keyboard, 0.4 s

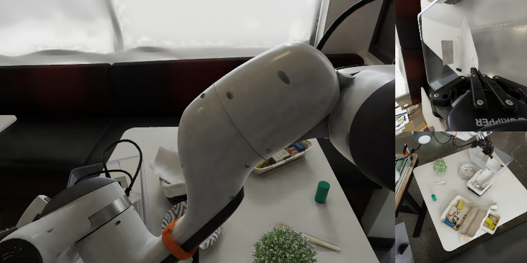R -287 514 410, -14 67 73, 15 74 -65, 4. Camera 581, -4 56 83, 100 8 0

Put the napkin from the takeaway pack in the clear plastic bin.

> a1 w1 z43
